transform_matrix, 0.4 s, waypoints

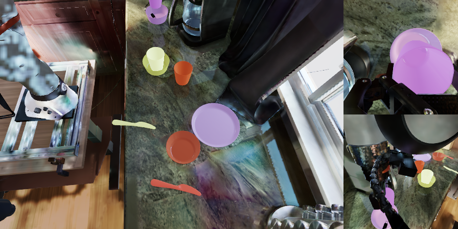R 453 441 155, -2 -2 -100, -70 72 0, 77. Camera 463 -475 676, 3 45 -89, 100 -7 0
matrix: -0.716 -0.698 -0.020 0.453 -0.697 0.716 -0.023 0.441 0.030 -0.002 -1.000 0.155; gripper: 0.077

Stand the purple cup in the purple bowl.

matrix: -0.712 -0.702 -0.007 0.454 -0.702 0.712 -0.001 0.451 0.006 0.004 -1.000 0.138; gripper: 0.058
